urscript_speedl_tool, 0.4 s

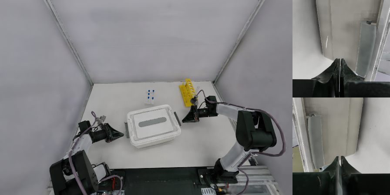R 234 698 379, -91 39 12, 40 90 15, 0. L -167 700 292, 76 39 53, 40 -91 10, 0. Camera 802, -1 77 63, 100 2 0

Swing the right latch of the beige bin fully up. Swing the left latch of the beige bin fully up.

speedl(in_tool([0.002, 0.020, 0.017, -0.02, 0.03, 0.14]), a=5) # right
rq_move(255) # right
speedl(in_tool([0.000, 0.000, 0.000, 0.00, 0.00, 0.00]), a=5) # left
rq_move(255) # left
